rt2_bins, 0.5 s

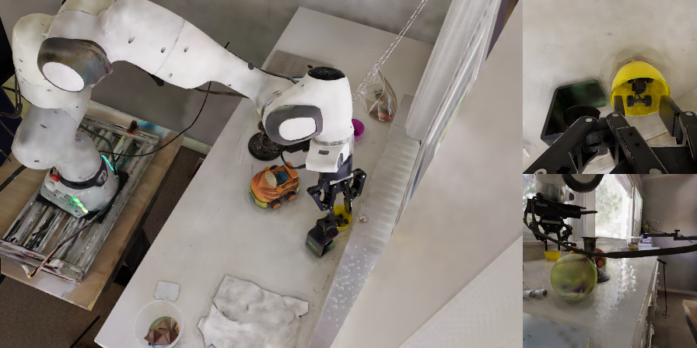R 682 44 53, 28 -31 -91, 73 68 -1, 39. Camera 679 -485 1009, -18 50 -85, 94 33 0

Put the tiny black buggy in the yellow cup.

0 111 133 188 128 127 127 0
